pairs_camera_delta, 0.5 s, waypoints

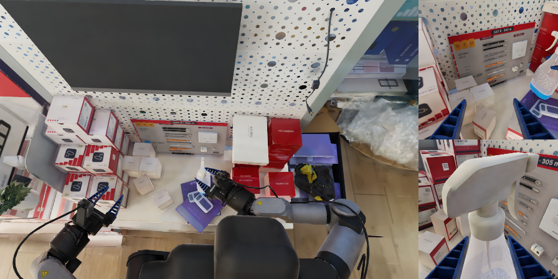R -31 142 1008, -78 -41 48, 58 -75 31, 50. L -336 191 878, 46 -67 59, 88 43 -20, 59. Camera 1200, 0 -41 -91

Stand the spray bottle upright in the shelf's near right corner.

R: position x=+33 y=+46 z=-20 rotation rx=-0.1 ry=-2.9 rz=-4.6 grip=-41 | L: position x=+0 y=+0 z=+0 rotation rx=+0.0 ry=-0.1 rz=+0.0 grip=+1
